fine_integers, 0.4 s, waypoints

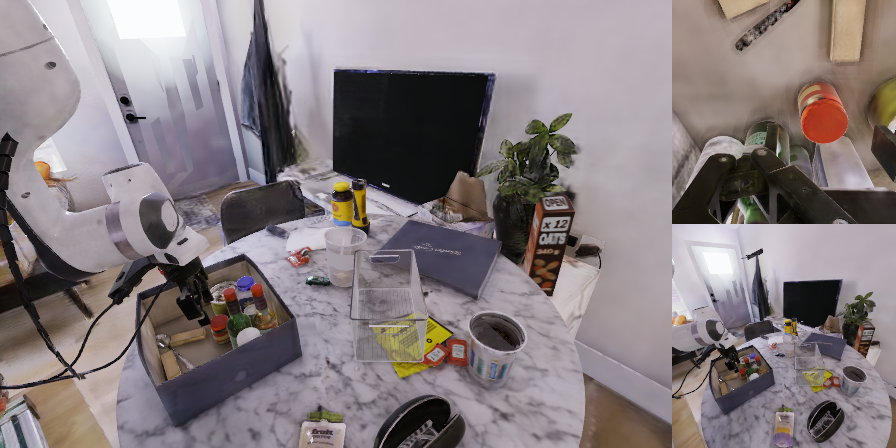R 391 163 101, 12 -8 -99, 59 80 1, 71. Camera 179 -436 601, 65 59 -48, 64 -76 -7
39102,16348,10130,9407,28538,-580,7054

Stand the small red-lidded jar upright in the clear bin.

39745,16717,9561,9381,28524,-618,7029
